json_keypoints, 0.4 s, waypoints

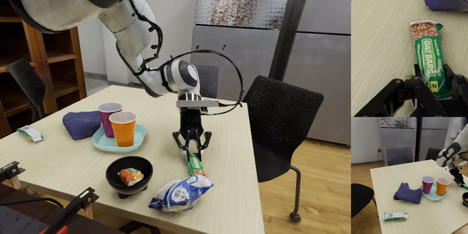R 533 -244 19, -65 -31 -69, -43 90 0, 35. Camera -2 -345 421, 86 28 -43, 33 -94 5
{"arm": {"points": [610.9, -206.4, 101.7, 544.5, -268.5, 18.7, 520.9, -218.7, 18.5]}}

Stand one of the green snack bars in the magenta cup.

{"arm": {"points": [609.0, -207.8, 112.2, 535.2, -253.3, 28.6, 526.7, -235.2, 28.6]}}
